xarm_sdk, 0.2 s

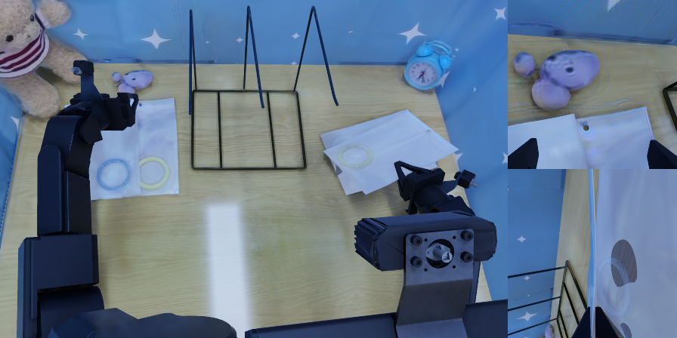R 348 -257 80, 89 19 -41, -38 -19 -91, 1. L 540 322 87, 76 -35 -54, -23 -93 28, 65. Camera 45 158 810, 40 -13 -91, -11 -99 9
right.set_servo_cartesian([348.3, -256.7, 80.1, -114.4, -5.6, -75.2])
right.set_gripper_position(11)
left.set_servo_cartesian([540.5, 322.5, 87.0, 152.5, -52.2, 8.5])
left.set_gripper_position(550)

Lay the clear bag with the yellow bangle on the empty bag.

right.set_servo_cartesian([358.5, -251.7, 72.4, -114.9, -3.6, -77.5])
right.set_gripper_position(0)
left.set_servo_cartesian([552.1, 328.8, 84.2, 159.7, -53.2, 2.2])
left.set_gripper_position(554)
